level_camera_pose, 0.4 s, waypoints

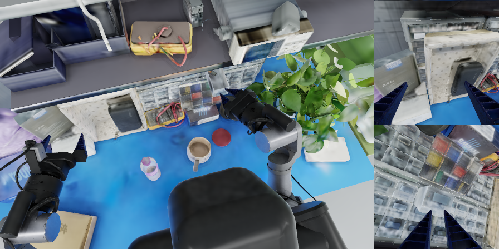R 138 765 454, -39 52 76, -73 33 -60, 23. L -386 705 259, -2 27 96, 100 -3 3, 103. Camera 1021, 0 92 39, 100 0 0
R535691364461552576427533440023 L404676315498527596600497503103

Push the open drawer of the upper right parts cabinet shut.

R530692377461552576420521444023
